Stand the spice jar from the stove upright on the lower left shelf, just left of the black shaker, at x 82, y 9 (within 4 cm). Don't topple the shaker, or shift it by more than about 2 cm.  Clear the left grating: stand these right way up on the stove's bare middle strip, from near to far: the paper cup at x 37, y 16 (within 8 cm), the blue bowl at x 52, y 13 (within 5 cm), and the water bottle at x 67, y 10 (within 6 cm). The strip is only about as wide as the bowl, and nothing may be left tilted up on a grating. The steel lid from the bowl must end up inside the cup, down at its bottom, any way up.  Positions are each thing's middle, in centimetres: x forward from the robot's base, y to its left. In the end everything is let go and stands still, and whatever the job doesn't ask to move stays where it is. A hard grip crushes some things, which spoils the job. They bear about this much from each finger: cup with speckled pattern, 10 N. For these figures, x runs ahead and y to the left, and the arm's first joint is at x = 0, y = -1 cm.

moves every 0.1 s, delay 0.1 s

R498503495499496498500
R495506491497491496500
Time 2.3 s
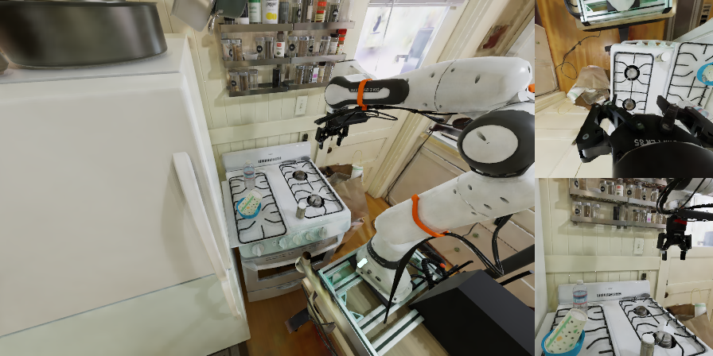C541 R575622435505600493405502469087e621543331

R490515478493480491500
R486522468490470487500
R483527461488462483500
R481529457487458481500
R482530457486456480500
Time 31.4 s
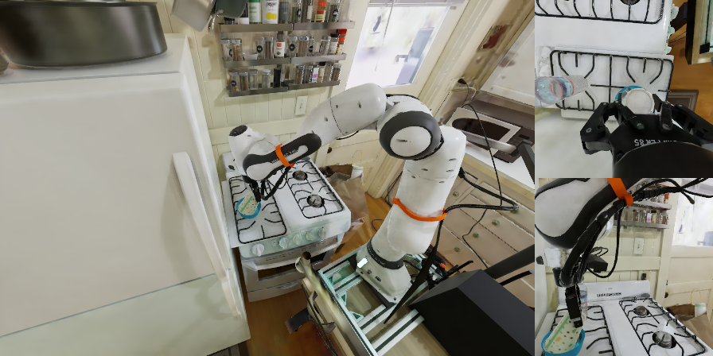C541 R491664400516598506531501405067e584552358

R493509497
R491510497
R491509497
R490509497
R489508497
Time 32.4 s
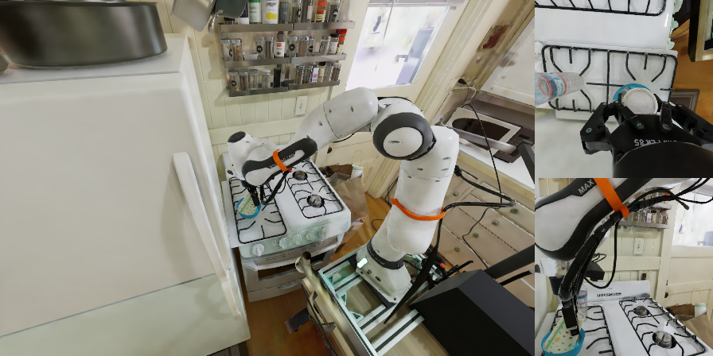C541 R489670399516599506531501405067e581554359

R489509499
R489509499
R489508499
R489509499
R489511498
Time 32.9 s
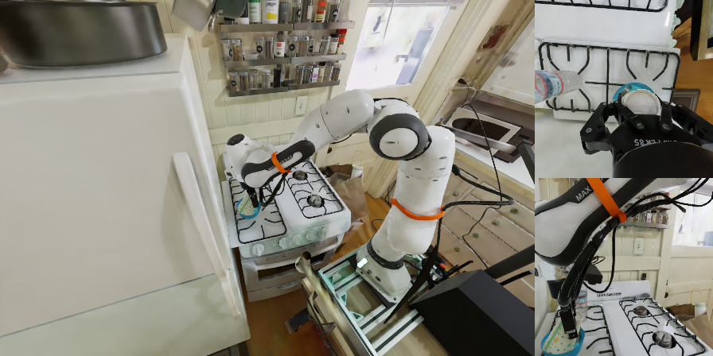C541 R487672399516599506531501405068e580555360

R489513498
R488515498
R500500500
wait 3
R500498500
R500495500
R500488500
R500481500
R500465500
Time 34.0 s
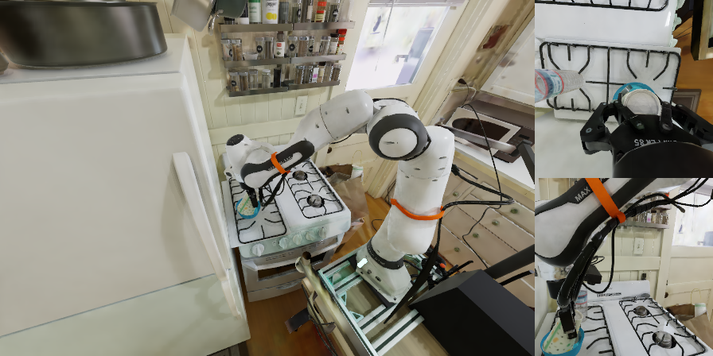C541 R487672399516599507531502405068e580554360

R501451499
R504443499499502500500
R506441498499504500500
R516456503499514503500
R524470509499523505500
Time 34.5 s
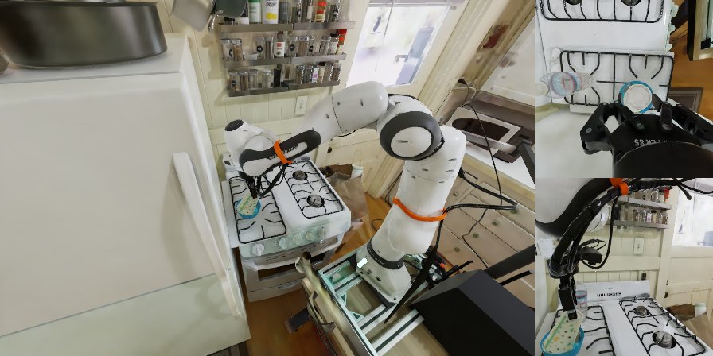C541 R487657401515598509528505404068e585551357

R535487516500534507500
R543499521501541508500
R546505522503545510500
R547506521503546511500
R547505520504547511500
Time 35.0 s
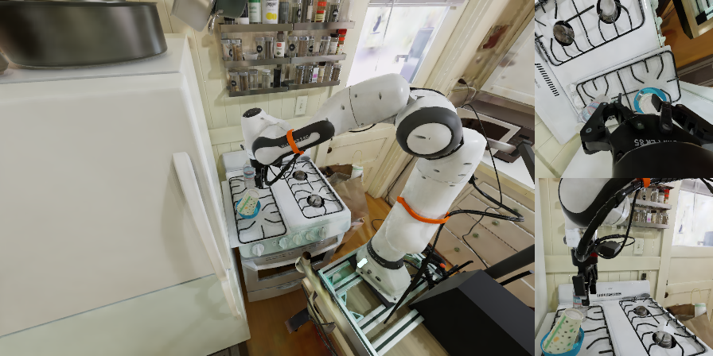C541 R499653411510599507483509402068e594548354

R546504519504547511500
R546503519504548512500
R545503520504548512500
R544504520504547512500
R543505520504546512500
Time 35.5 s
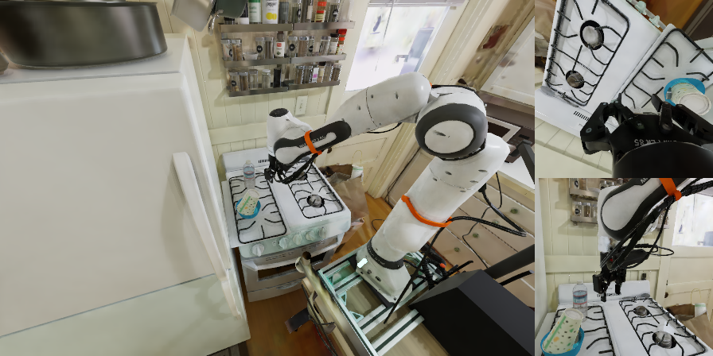C541 R515656422502599511429509430068e603545350

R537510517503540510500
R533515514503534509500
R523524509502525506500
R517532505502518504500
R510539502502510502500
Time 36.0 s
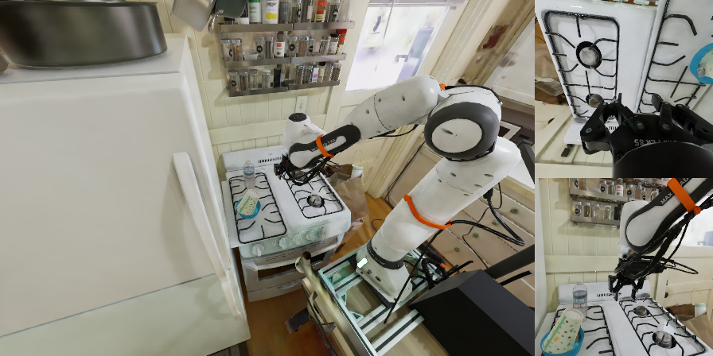C541 R527663429497599515405502469068e607544348

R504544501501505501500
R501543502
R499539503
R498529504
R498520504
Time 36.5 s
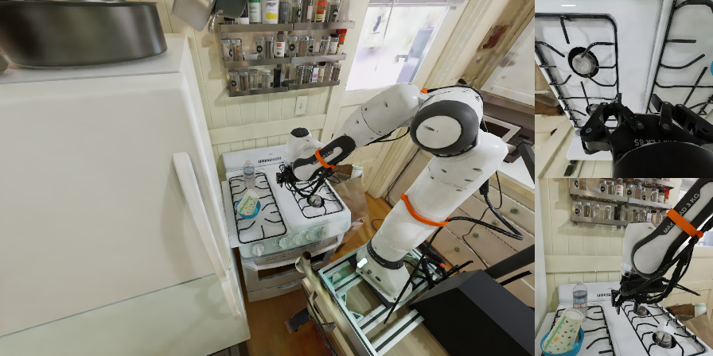C541 R529677429496599516403500475068e603545353

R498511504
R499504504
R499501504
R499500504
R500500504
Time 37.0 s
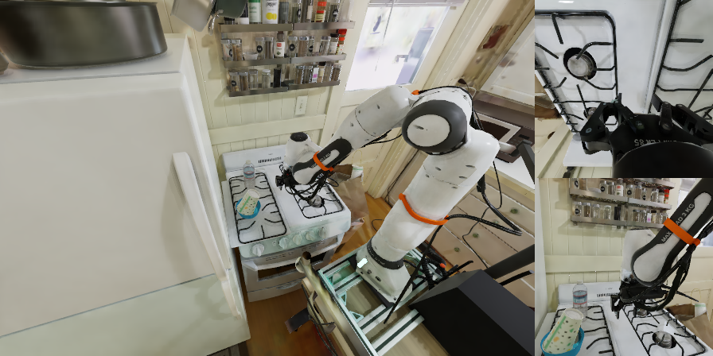C541 R529681429496599515403500475068e601546356

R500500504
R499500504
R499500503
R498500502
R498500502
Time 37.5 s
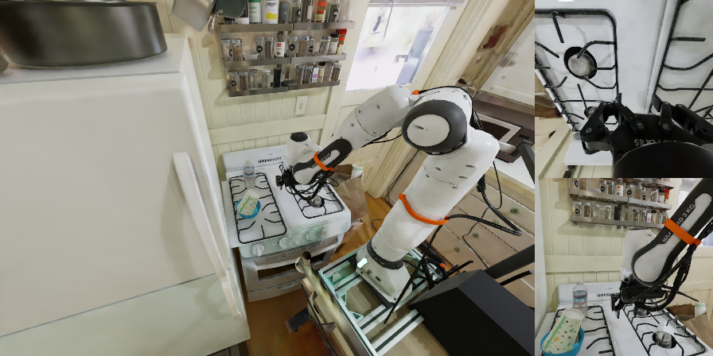C541 R529681429496599516403500475068e601546356

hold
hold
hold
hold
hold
